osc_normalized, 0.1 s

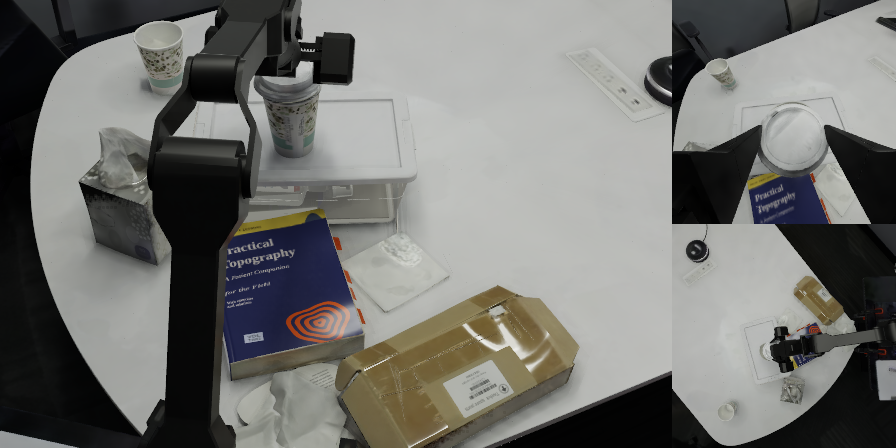R 606 63 283, 69 7 -72, 11 -99 0, 69. Camera -247 -179 922, 67 14 -73, 20 -98 0

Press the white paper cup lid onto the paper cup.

[0.008, 0.005, -0.010, 0.000, 0.000, 0.000, -0.61]
